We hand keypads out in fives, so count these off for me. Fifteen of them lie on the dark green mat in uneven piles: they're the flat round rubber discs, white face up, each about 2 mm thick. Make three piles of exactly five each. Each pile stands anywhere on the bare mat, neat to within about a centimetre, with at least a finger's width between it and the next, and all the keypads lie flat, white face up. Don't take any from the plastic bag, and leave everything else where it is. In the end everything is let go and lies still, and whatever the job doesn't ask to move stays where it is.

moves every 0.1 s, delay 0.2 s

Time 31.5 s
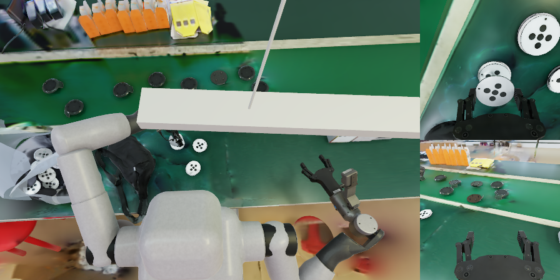C569 R596726316462525589592501539072e569734203 L463766350500600500558500418062e412658307

L498522499
L499520499
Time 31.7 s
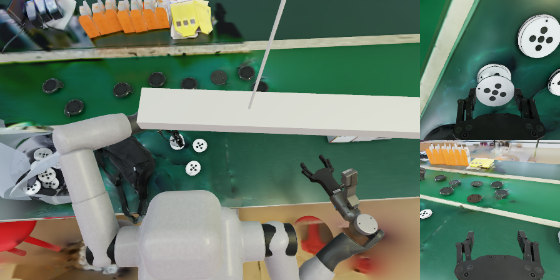C569 R596726316462525589592501539072e569734203 L464770350500600500558500418062e412659307

L499514500
L499510500
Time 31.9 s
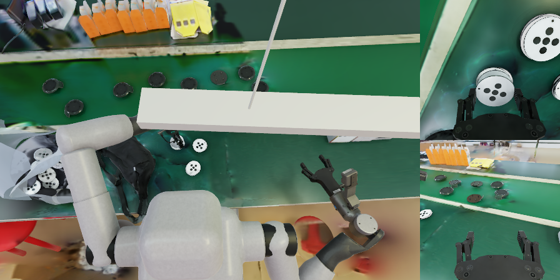C569 R596726316462525589592501539072e569734203 L464773350500600500558500418062e413661308

L498505501500500501514
L498503500500500501511
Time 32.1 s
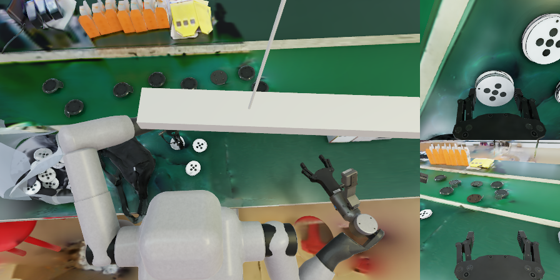C569 R596726316462525589592501539072e569734203 L464775350500600500558500418062e413662309

L499502500500500500508
L499502500
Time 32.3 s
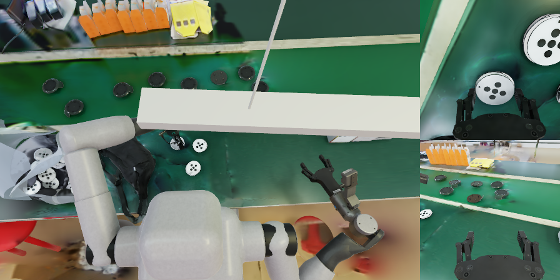C569 R596726316462525589592501539072e569734203 L463775350500600500558500418070e413663309

L499502499
hold
